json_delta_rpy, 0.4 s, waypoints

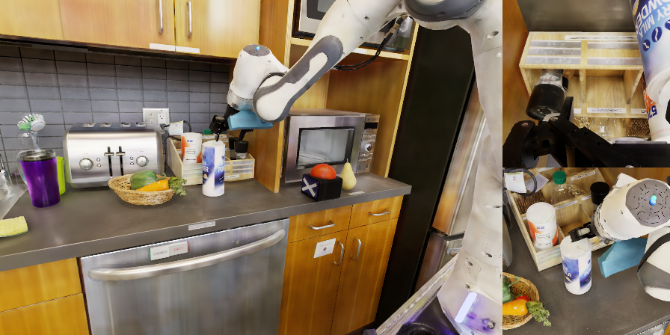R 731 135 188, 59 -16 -80, 24 97 -2, 87. Camera -50 658 367, 74 -60 -29, -62 -79 5

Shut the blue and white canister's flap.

{"arm": {"position": {"x": 0.0, "y": 0.0, "z": -12.0}, "rotation": {"roll": 0.4, "pitch": -0.8, "yaw": 1.2}}}
